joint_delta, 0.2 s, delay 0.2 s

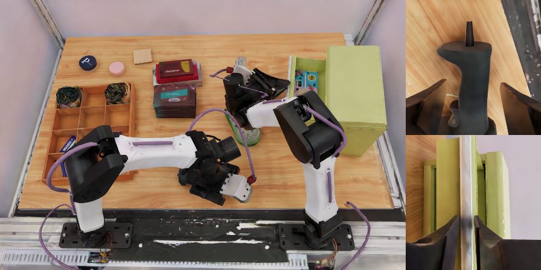R joints 31 118 63 31 76 -57, 434 -243 134, 69 -72 -10, -5 -19 98, 19. L joints -65 107 70 -44 11 50, 139 -13 29, -11 -23 -97, -90 44 -1, 65. Camera -187 -27 936, 48 3 -88, 1 -100 -3

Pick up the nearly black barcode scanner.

R499500506489494498521 L499501499502500500435
